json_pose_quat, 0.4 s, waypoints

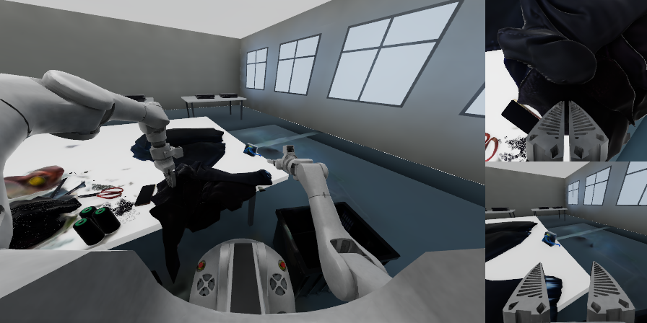R 512 -218 147, 91 2 -42, 3 -100 1, 118. L 339 384 83, 0 0 -100, -56 -83 0, 7. Base. Camera -240 23 587, 86 -2 -51, -1 -100 2
{"right": {"position": [0.512, -0.218, 0.147], "rotation": [0.003, -0.843, -0.015, -0.538], "gripper": 0.118}, "left": {"position": [0.339, 0.384, 0.083], "rotation": [0.001, -0.955, 0.295, -0.001], "gripper": 0.007}, "base": [0.000, 0.000, 0.000]}

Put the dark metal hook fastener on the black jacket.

{"right": {"position": [0.513, -0.218, 0.147], "gripper": 0.119}, "left": {"position": [0.339, 0.381, 0.082], "rotation": [-0.001, -0.955, 0.297, -0.001], "gripper": 0.004}}
